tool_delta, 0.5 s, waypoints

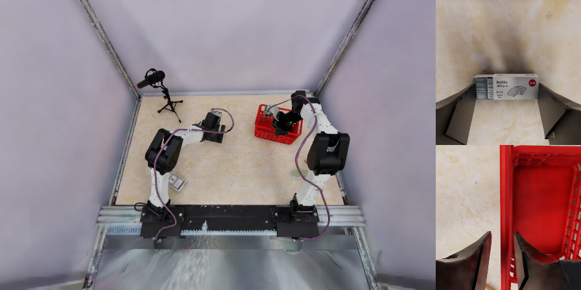R 273 847 548, -52 84 16, 29 0 96, 30. L -56 955 583, 18 81 56, 95 -1 -30, 77. Camera 973, -3 87 49, 100 3 0

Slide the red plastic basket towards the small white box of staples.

R499500500500500500490 L500500500500500500493
